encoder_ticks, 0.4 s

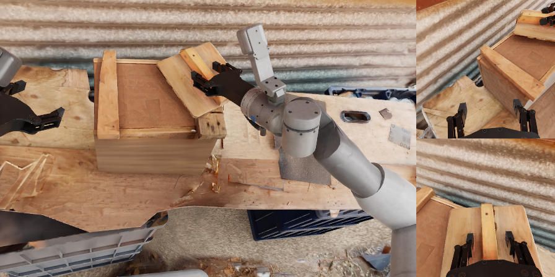R joints 65 37 -59 -106 100 45 -48, 562 -15 257, 75 41 -53, 48 -88 0, 49. L joints -116 93 105 -112 -81 41 -24, 464 295 282, 67 -51 -53, -60 -80 1, 72. Camera 144 201 871, 38 -29 -88, -10 -96 27
2792,2464,1380,846,3181,2560,1506,49,724,3110,3242,771,1126,2518,1774,72

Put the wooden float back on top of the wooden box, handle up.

2820,2541,1435,805,3262,2612,1505,50,724,3110,3242,771,1126,2518,1774,72
